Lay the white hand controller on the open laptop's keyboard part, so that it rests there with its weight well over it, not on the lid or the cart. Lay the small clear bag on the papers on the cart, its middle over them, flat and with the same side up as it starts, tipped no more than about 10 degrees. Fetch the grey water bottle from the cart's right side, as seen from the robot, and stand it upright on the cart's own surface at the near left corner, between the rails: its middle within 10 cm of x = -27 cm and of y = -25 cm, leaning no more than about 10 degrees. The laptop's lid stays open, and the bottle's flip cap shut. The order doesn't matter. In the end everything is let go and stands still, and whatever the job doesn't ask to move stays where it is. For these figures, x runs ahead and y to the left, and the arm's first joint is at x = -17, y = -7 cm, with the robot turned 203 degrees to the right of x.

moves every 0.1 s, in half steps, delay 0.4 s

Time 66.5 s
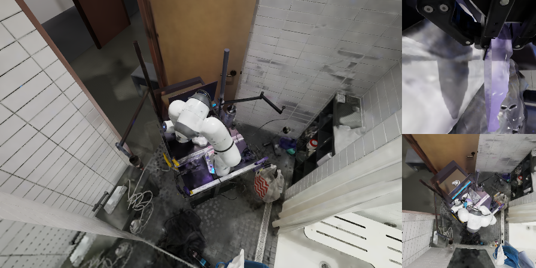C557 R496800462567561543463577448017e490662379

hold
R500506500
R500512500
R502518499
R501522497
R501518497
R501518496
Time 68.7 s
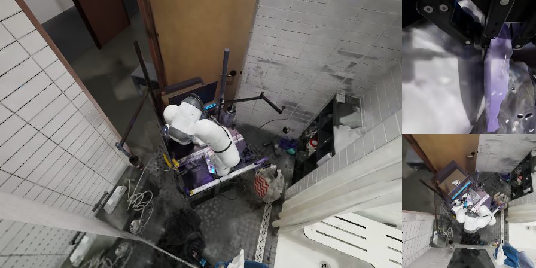C557 R496808463566561545465577446017e482668379

R499496498
hold
R500492500500500500514
R501488502500500500509
R495482498500500500513
R488482491501500502506
R479476482501500502513
R474470473500500500510
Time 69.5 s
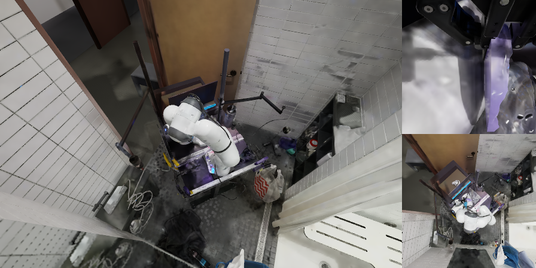C557 R496808463566560545466577446021e481668379

R467460467500502500524
R463454460498502501516
R463450456498504501531
R462448452498506501521
R463442449498506501522
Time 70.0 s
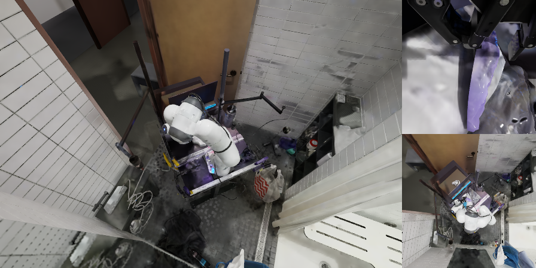C557 R493806464565560546467577446041e483667378

R460440448496506501513
R468440452496508501513
R474442456496508501508
R487458464494508500505
R498472471494508500500
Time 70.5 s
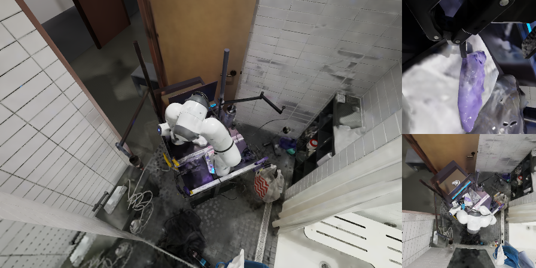C557 R485798460564560548468578447075e489662377

R506484475494506500500
R508490476496506499500
R508492476495506498500
R510494475497506497500
R507494478
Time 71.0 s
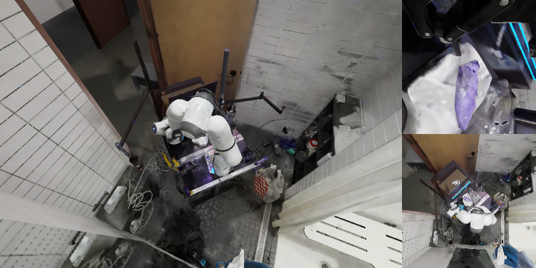C557 R479791457564560548466578447086e496658377

R505496485
R503498490
R503502497
R504502499
hold
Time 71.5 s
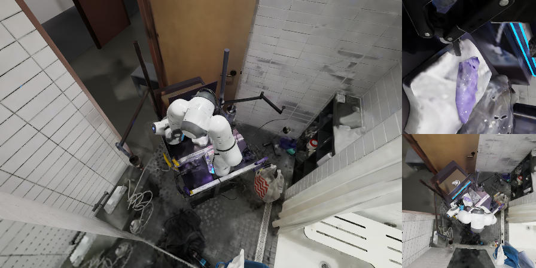C557 R480790454566560546466577447086e497658377

hold
hold
hold
hold
R491506486488508508500
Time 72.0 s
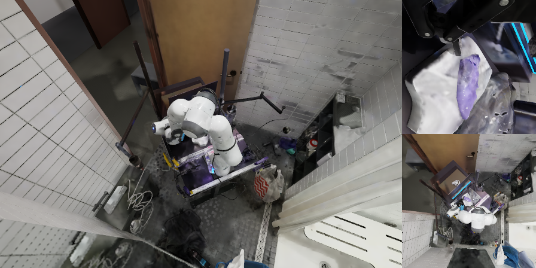C557 R481790453566560545466577446086e498657377

R483510470478518516500
R473512461470524523500
R466512463466526529500
R462512465465526532500
R460514465463528534500
R459512463466528535500
R458512464468526535500
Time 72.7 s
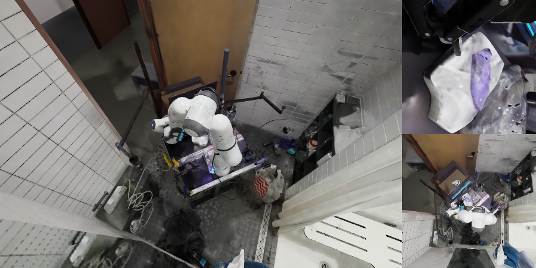C557 R479792448565568532456569442086e500657379

R457508462468526537500
R457506462470526536500
R460502465471526538500
R461500469471526538500
R465498472473528537500
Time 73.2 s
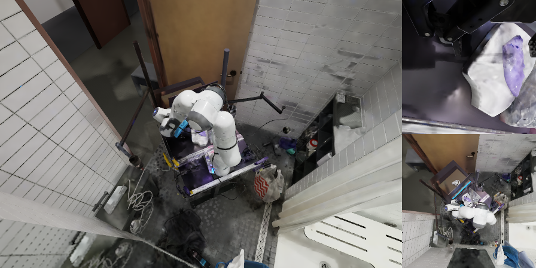C557 R474794439554584503434544439086e506654384

R468494475474528539500
R469490479475530538500
R471486483476530540500
R473480488478532540500
R476476492478532540500
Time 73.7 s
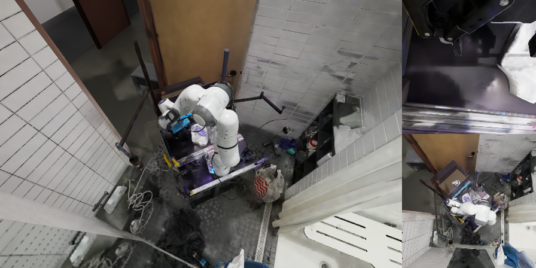C557 R467793431533591476417516446086e513652388

R479472495480534541500
R480470497480534541500
R482468498482536540500
R484464497482536540500
R487462500484538540500
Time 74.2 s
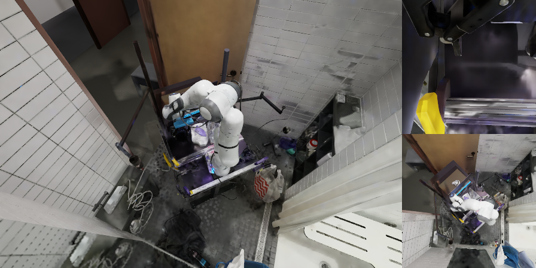C557 R462789426506589455409487462086e523651392

R490460501484538540500
R492458503486540539500
R497456503486542539500
R502454506488544538500
R507454508488546538500
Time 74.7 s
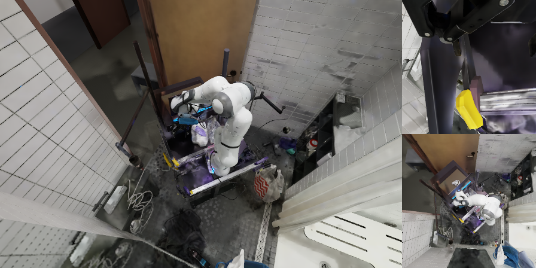C557 R459783423475580445409461484086e538651396

R515454512488546538500
R520456514488546538500
R531460521487548536500
R540466528487548534500
R555472542484548533500
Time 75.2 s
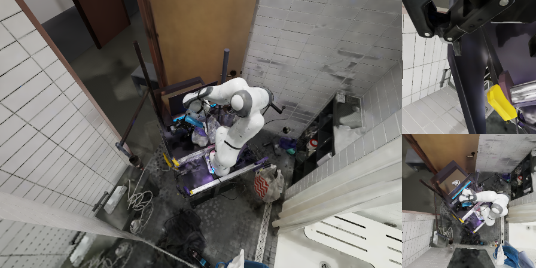C557 R458774422446564445420441510086e560655395

R567476553483548531500
R578482559480544528500e544526432
R587488560480538526500e521514444
R581496556481532519500
R586504559482528515500
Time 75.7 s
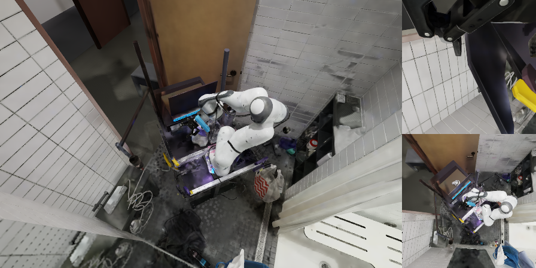C557 R464767424421543456441427535086e581664387

R592508561482524510500
R601514564482522509500
R586520550485516501500
R592524544487514498500
R597526540485514499500
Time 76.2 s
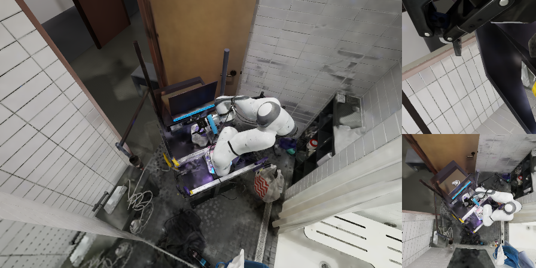C557 R477763432407521470465424555086e588669378

R611528544483516500500e482484509
R594528537486514496500e480482509
R597526536483512495500
R599526533483512493500
R611526537479514495500
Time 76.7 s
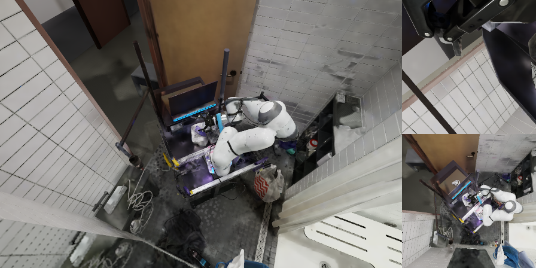C557 R489762439402507479481428566086e590671377

R594524531480510492500
R597522529481512494500
R600520530479512495500
R611518533475516496500
R594518526479512495500
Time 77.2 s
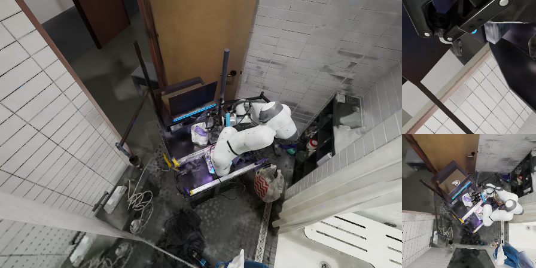C557 R503762445400499490494433574086e592672376

R597514527479514495500
R601512528477516495500
R611508533473520497500
R594508526478516497500
R597502529478520497500
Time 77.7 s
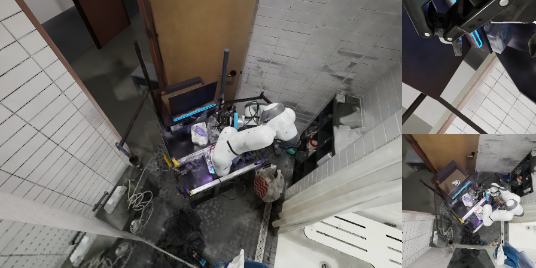C557 R517763450400494501504441581086e593674374

R601498534476524498500
R605496539474526499500
R613494543472532499500
R618492545470534498500
R605494539473532497500
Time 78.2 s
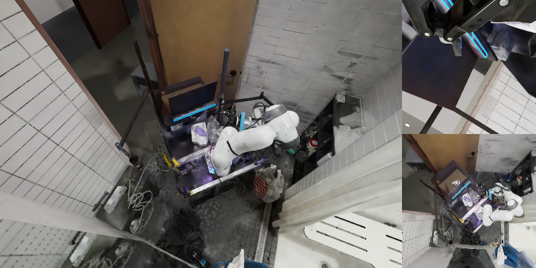C557 R530763454401492511514451586086e594675372

R605496539471534495500
R605500544466538493500
R586506533469530492500
R585518542466530489500
R586528552462534488500
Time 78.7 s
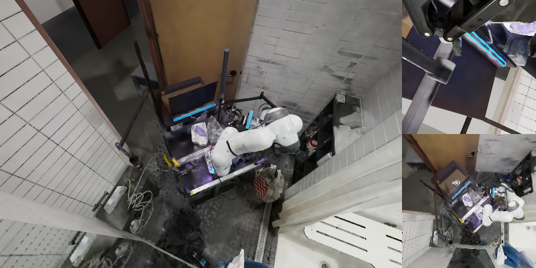C557 R545761462405489530532463587086e594675367

R573528544468528488500
R569538539466526489500
R565546534465526491500
R564552532465526491500
R550542522471520491500
